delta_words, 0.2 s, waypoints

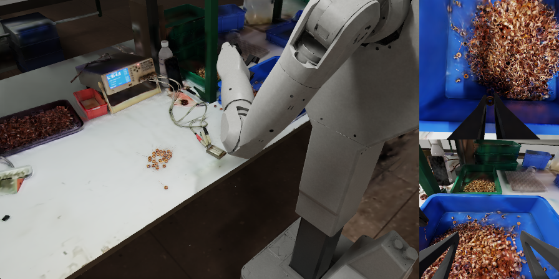R 316 683 1357, -60 39 70, 75 -4 66, 89. L 150 746 1300, 34 88 33, 70 -1 -72, 11. Camera 858, 0 62 79, 100 0 0

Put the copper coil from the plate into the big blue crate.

R right 2 down 3 L right 21 down 25 away 61 tipnear 1 cw 1 tipleft 2 close 11
